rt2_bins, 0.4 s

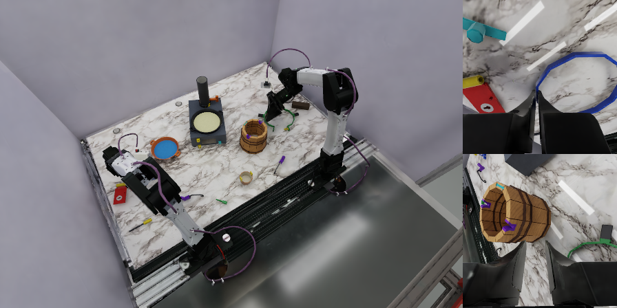R 353 -230 99, 16 85 -50, 68 -47 -57, 32. L 361 408 22, 20 -15 -97, -56 -83 1, 3. Camera -183 311 940, 45 -29 -85, -54 -84 0

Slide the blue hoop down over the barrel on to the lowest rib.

0 138 127 146 112 106 132 157 128 93 145 114 120 120 255
